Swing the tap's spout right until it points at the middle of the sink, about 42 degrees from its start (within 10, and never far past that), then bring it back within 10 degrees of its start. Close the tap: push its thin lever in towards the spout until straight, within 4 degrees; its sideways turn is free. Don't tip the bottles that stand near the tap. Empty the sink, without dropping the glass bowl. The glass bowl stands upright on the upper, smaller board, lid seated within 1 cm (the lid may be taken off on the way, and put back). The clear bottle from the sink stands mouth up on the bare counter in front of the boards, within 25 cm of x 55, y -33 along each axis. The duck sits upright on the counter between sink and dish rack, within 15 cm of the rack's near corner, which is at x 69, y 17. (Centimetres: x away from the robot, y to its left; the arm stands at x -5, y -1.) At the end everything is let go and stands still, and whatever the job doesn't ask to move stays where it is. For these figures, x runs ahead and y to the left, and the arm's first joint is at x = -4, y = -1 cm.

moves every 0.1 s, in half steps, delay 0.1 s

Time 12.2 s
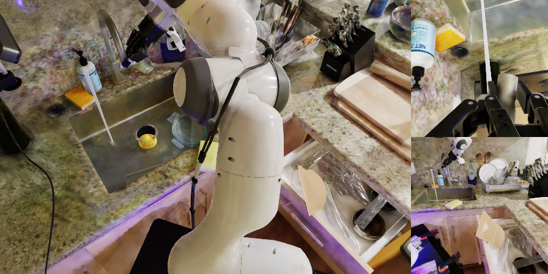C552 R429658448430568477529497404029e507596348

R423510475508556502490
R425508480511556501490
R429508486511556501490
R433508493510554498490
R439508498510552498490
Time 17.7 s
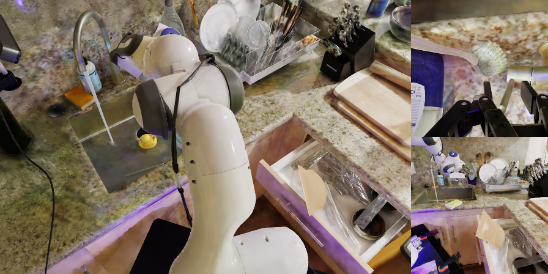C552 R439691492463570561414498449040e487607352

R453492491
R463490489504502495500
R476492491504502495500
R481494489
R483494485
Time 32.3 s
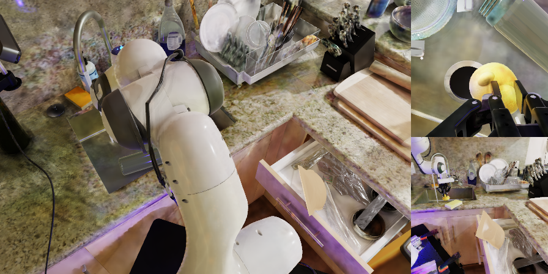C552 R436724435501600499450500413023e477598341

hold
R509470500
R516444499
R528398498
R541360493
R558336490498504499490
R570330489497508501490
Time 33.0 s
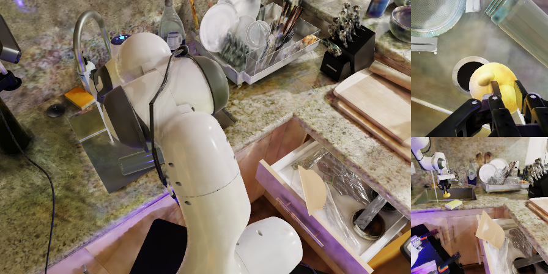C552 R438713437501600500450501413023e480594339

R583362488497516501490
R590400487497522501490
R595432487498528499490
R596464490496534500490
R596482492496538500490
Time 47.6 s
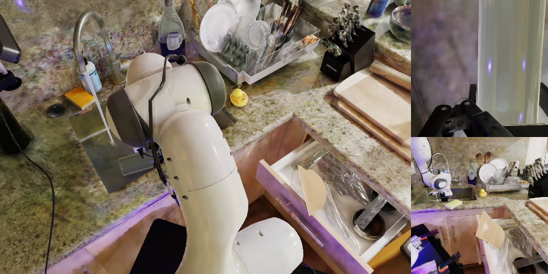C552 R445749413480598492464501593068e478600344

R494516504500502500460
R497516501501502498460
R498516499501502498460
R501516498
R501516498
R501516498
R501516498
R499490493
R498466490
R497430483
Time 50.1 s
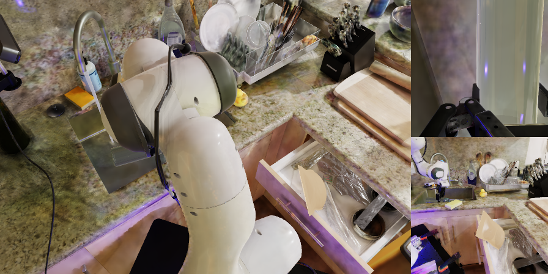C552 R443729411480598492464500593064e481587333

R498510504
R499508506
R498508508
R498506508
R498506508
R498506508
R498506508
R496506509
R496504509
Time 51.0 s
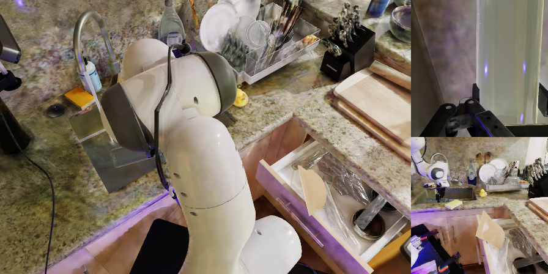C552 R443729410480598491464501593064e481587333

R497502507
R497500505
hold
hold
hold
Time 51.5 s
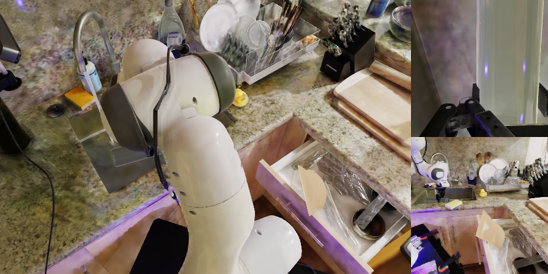C552 R443730411480598492464500593064e481588333

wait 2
R501472498501502498490
R501444498500502496490
R502398496500502491490
R500358491499504488490
R503330484499504488490
R508318479499504488490
R536326475499506484490
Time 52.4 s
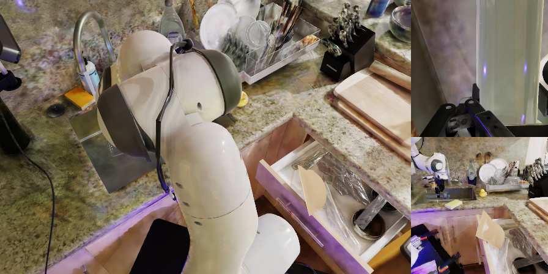C552 R442713414486599495466500594064e483582327

R560338475498506481490
R584380478497508479490
R593414480496508480490
R599442483496506480490
R574468480496504485490
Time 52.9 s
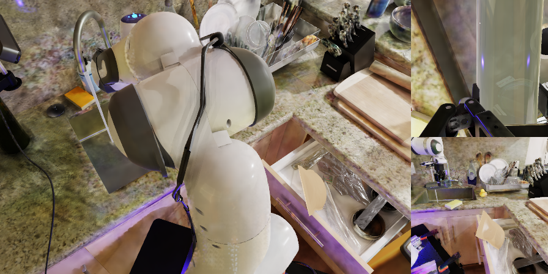C552 R453688414498600496470503595064e491573315

R574478480498504486490
R581482479498504486490
R595480476497504483490
R578480475497504488490
R582478477497504488490
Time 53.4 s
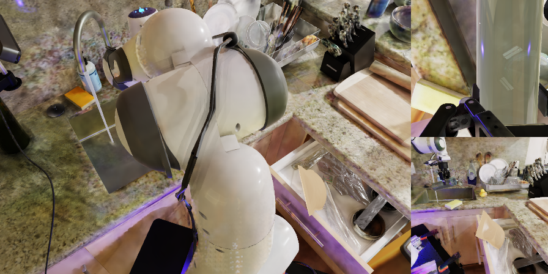C552 R467686416508600497473505596064e494572314

R584478476497504488490
R596476475498504486490
R578480475498504490490
R580478476498504490490
R583478475497504488490
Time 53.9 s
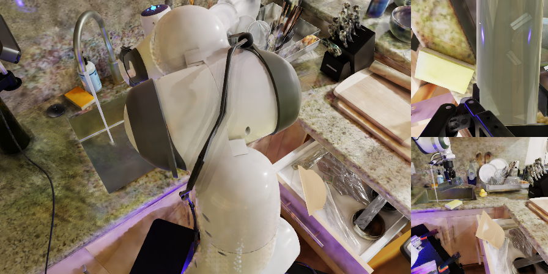C552 R482683416517599497476507597064e498571312

R593476476499504484490
R574480475497502488490
R576480474499504488490
R582480477497504488490
R593478477498504486490
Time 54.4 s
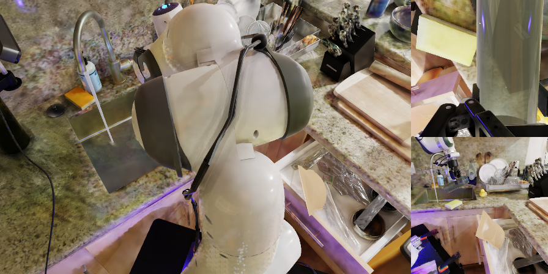C552 R496681417526597498479508597064e500570311

R576480476498504490490
R577480477499504488490
R580480476497504488490
R591478477498504486490
R571482476499502488490
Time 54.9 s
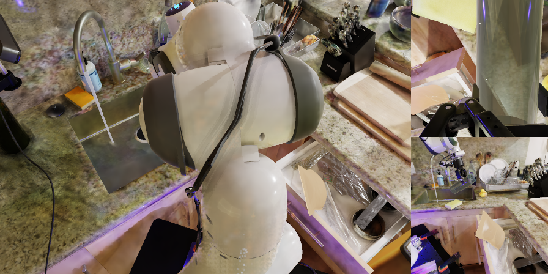C552 R511679417534594498482509598064e503569310

R575482478499502488490
R577480477497504488490
R590480478498504486490
R572482479499504488490
R574482480499504488490
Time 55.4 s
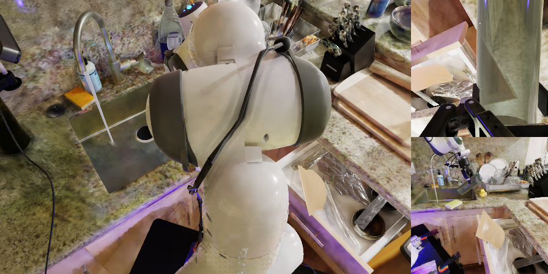C552 R526677418543590497485510598064e505569310

R577482481499504488490
R588480482498504486490
R571484481499502488490
R574484484499502488490
R576484485500502487490
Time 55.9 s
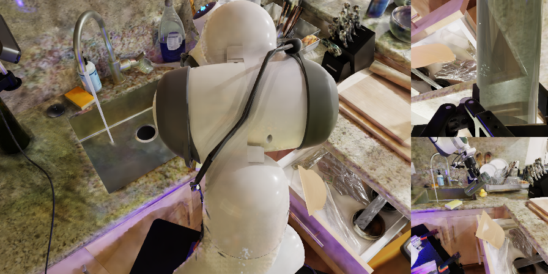C552 R541674417550586497489510599064e506569311

R587484488499504484490
R570488489499502488490
R574490489499504488490
R579492491500502487490
R590492492500504482490
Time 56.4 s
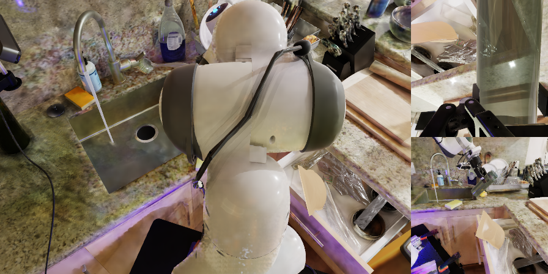C552 R555671416558582496493511599064e508569311

R571496494500502487490
R574498493501502485490
R579496493501502485490
R590496492500502480490
R572498492500502487490
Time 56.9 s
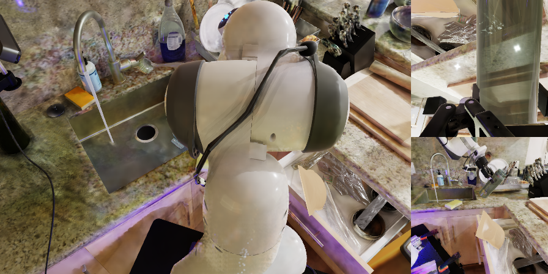C552 R569670415566575494496511599064e510570312

R574500489501502485490
R579500487501504485490
R590498483500504480490
R571500485501502485490
R573502481501502485490
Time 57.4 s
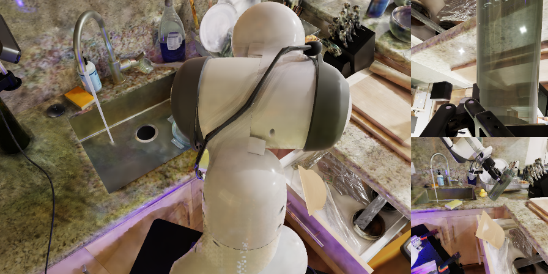C552 R584668412574567493501510600064e511570314

R576502479501502483490
R586504472500504480490
R567506474501502485490
R569510471501502485490
R571510467499502484490
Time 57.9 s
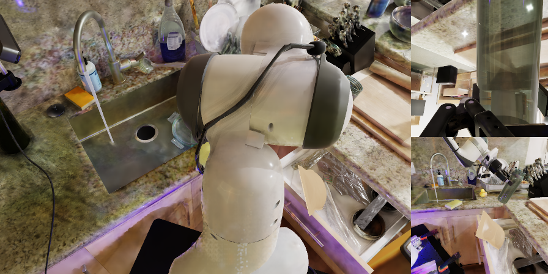C552 R598667409581558491505508600064e512572317

R582508461500504480490
R566510467500502487490
R567510465501502485490
R570510464499502484490
R581510459500504480490
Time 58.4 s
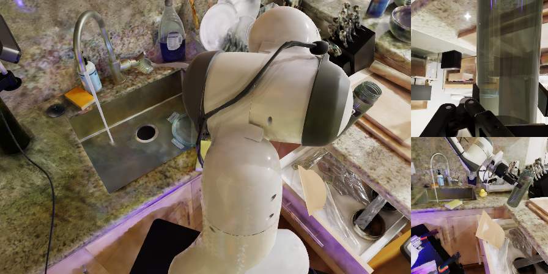C552 R611667403587548489509506599064e514573319

R565512466500502487490
R567512465501502485490
R572510465500502482490
R582508461500504480490
R566510469498504486490
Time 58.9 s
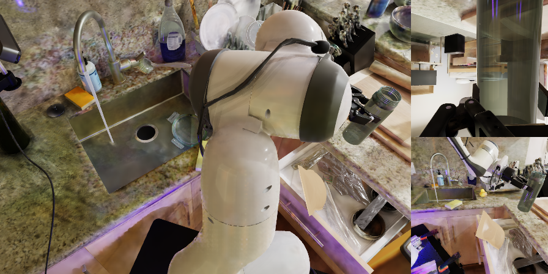C552 R624668397592537487513503599064e515575323

R570512469499504484490
R577510472500502482490
R587510470500504480490
R574534475499502484490
R556550484499502488490
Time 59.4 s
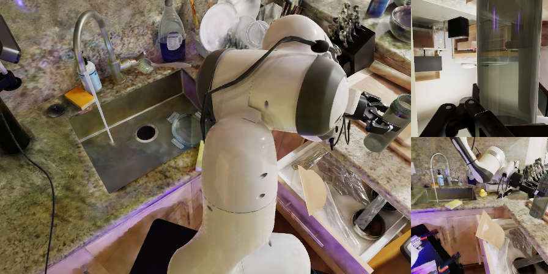C552 R637669390595526484517500599064e517579329

R536558495497500492490
R524550500
R515544505
R513538506
R511532505
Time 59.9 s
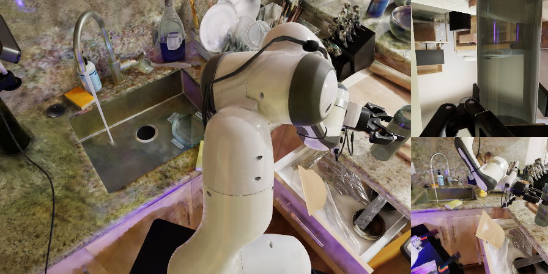C552 R642677388596521483518500598064e518585337

R510530502
R508524502
R508524502
R508524502
R509526500
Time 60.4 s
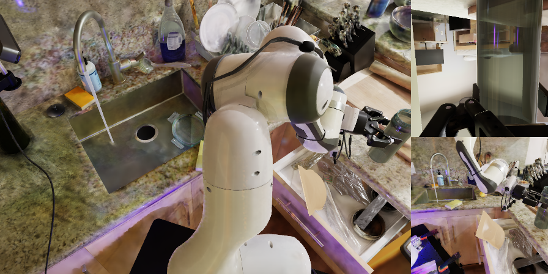C552 R642681388596520483518500598064e518587340

R509522500
R509518500
R506512501
R506508501
R506508501
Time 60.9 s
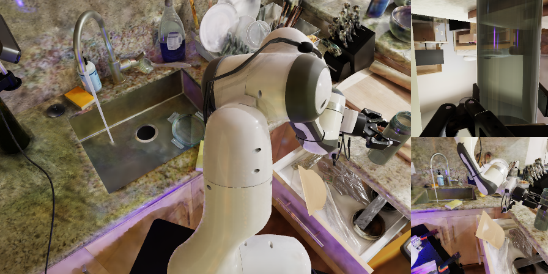C552 R642683388596520483518500598064e519589341

R507508499
R507506499
R505504498
hold
hold
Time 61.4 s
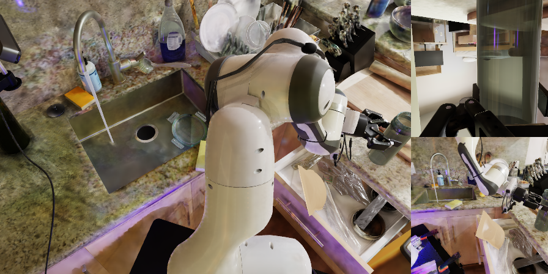C552 R643684388596521483517500599064e520589341

R496502500
R496502500
R496502500
R496500500
hold
hold
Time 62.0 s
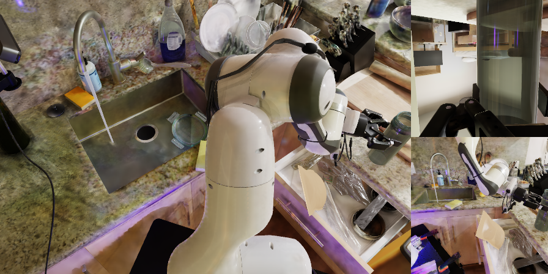C552 R643684388596521483517501599064e520589341

hold
hold
R497500496
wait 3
R497500496
R497500496
R497500496
R497500496
R497500496502500501524
R497500496502500501524
R497500496502500501524
R499498497502500501517
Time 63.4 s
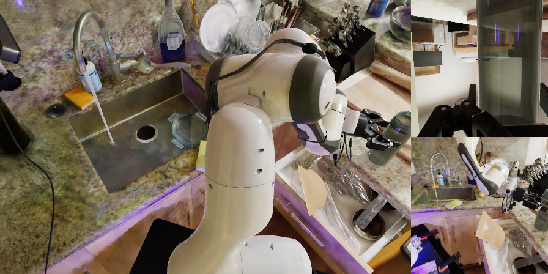C552 R643685388596522484517501599076e520589341

R500496500501500498507
hold
hold
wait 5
R482482505
R463464507
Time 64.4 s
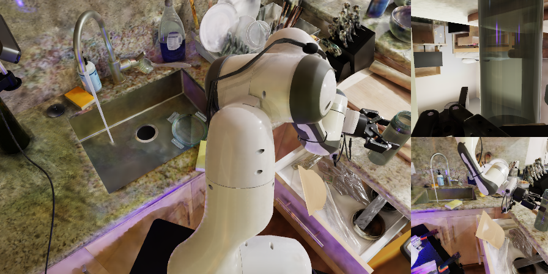C552 R643684388596522484517501599088e520588340

R443438508
R430418507
R415398506
R403388503497504505500
R398414505498504508500
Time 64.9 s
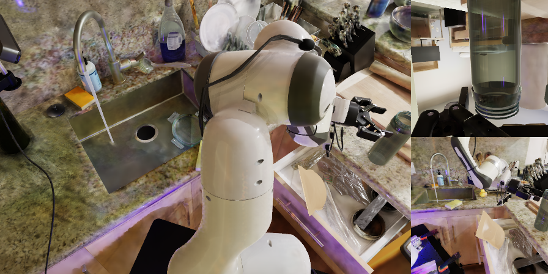C552 R633672393597518485515499599088e516582334

R395444508498504510500
R396472509497504507500
R423490504495504506500
R426496507494504504500
R426498511494504504500
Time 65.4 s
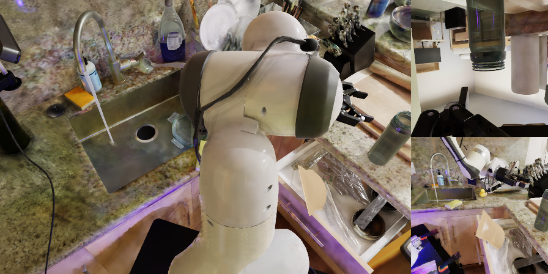C552 R615662397597521486515498599088e512575323

R417498516494504504500
R431498514495504502500
R428496517496504503500
R425494518496504503500
R417494521496504505500
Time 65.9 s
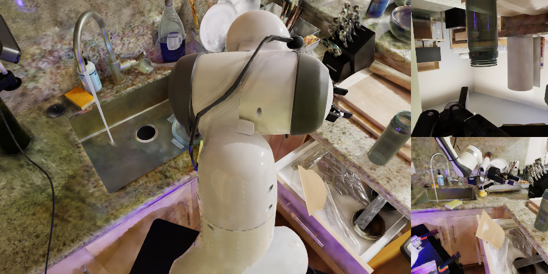C552 R602662401597520485515498599088e509574322

R433492519496504503500
R430492522496504503500
R428492526496504503500
R418492528496506505500
R433494524494504504500
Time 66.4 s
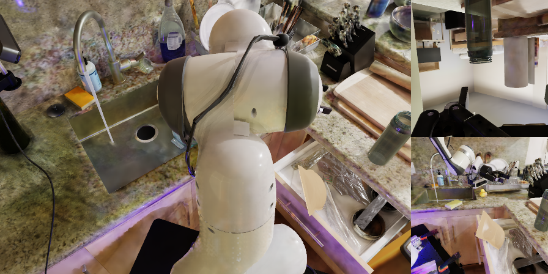C552 R587661405597521486515498599088e505574322

R430496527495504502500
R429498528495504502500
R418500532495506502500
R434502528495506502500
R429506533493504501500
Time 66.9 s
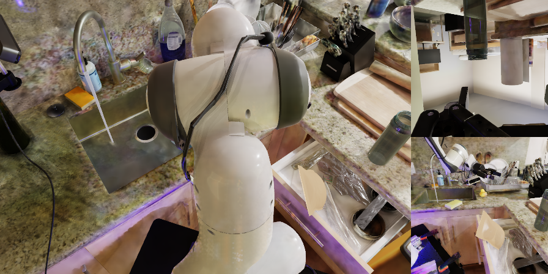C552 R573659409597522486514498599088e502574322

R428510535490502502500
R418512539488502501500
R434512533488502501500
R429514533486500502500
R425518533483496503500
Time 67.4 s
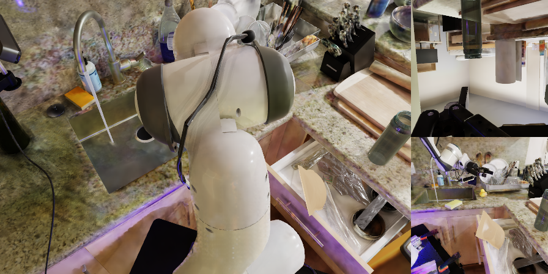C552 R559659413597522488512500599088e498576324

R415520535482494505500
R431518529485496504500
R426522529480494506494
R424528530475490506494
R419532530472486509500
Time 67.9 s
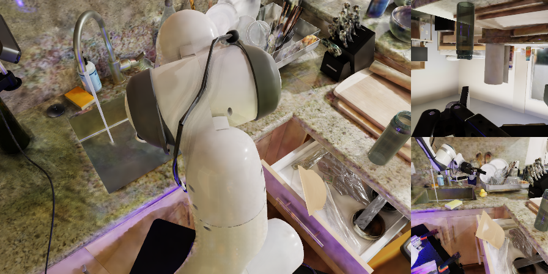C552 R546660418597524494505508600084e494577325

R413538530464480510500
R411544529461476513500
R413550530458472513494
R417556530456468514494
R421558527455466516492
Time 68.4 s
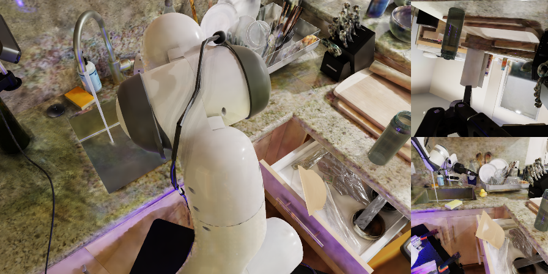C552 R530664422596528504488527596078e491578324

R423560523455466516500
R422558521455466516494
R423556519454466518500
R422554516454466518494
R421554513454464518500
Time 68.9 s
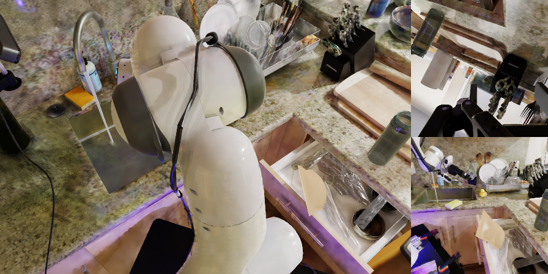C552 R515671427591538517465547581069e489578324

R421552513454464518494
R422552512454464518500
R423550512454466518494
R423550512454466518500
R424550515454466518494
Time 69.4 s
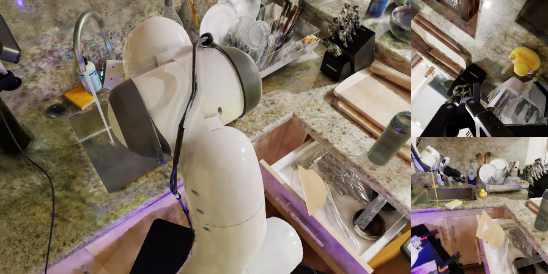C552 R500678430582550526444562556061e488578323

R423548519453464520500
R423556523456466519495
R421562527458470518500
R434562527466476515500
R438576528473482511500
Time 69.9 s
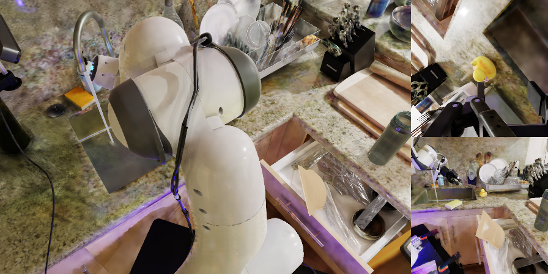C552 R485684431571564530430567526054e488578324

R439592531476486509500
R436604532478488509500
R449592529482492509500
R452594531486496507500
R452596531488498506500
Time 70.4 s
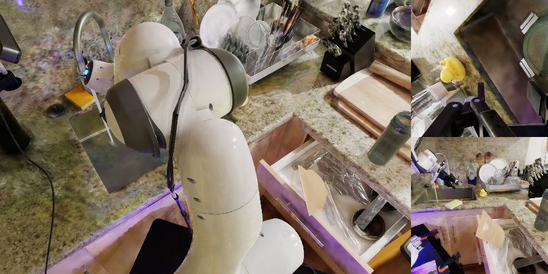C552 R475695433566569530426566512054e485583330

R448604531490500506500
R456592528490500506500
R456598528493502506500
R454602527496504505500
R447610528496504505500
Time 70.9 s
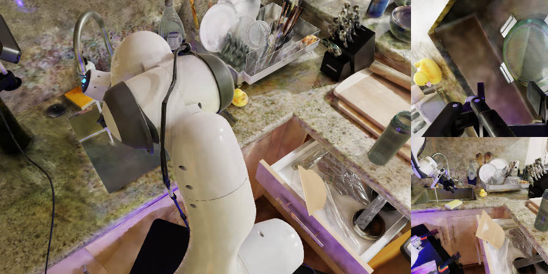C552 R468707436565570529425566507054e480591337

R456596523498506504500
R456596523498506504500
R463590522498506504500
R466586521498506504500
R469580519498506504500
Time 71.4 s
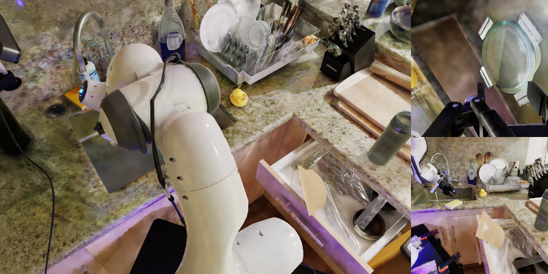C552 R462720438564571528425566506054e476600342

R475568515498506504500
R479562512499506502500
R483556512499506502500
R484552510499506502500
R487550509499506502500
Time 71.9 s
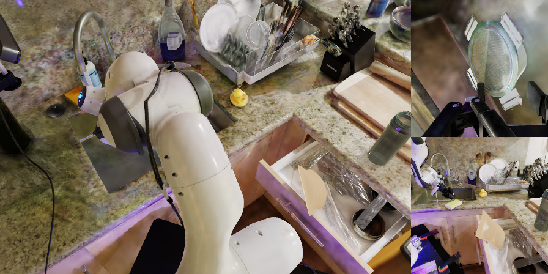C552 R458727440564571528425565506054e473607345

R489548508499506502500
R490548506499506502500
R490548506
R491542505
R494538504
